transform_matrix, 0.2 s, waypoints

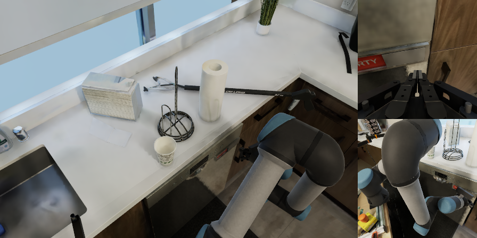R 575 -280 0, 80 15 -58, 18 -98 0, 1. Camera -66 244 1128, 63 -18 -76, -28 -96 0
matrix: 0.570 0.180 0.802 0.575 0.102 -0.984 0.148 -0.280 0.815 -0.003 -0.579 0.000; gripper: 0.001

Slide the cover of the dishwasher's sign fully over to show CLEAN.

matrix: 0.559 0.180 0.809 0.595 0.098 -0.984 0.151 -0.277 0.823 -0.005 -0.568 -0.003; gripper: 0.000
